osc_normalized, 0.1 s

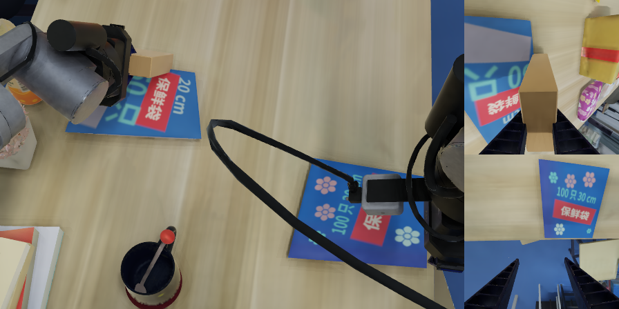R 389 -233 206, -1 0 -100, 100 0 -1, 68. L 655 235 119, 63 -3 -78, 78 -3 63, 30. Camera 136 -10 884, 44 6 -90, 14 -99 0

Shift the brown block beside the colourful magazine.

[0.000, 0.000, 0.000, 0.000, 0.000, 0.000, -0.34, -0.072, 0.003, 0.011, 0.001, 0.041, -0.002, 1.00]
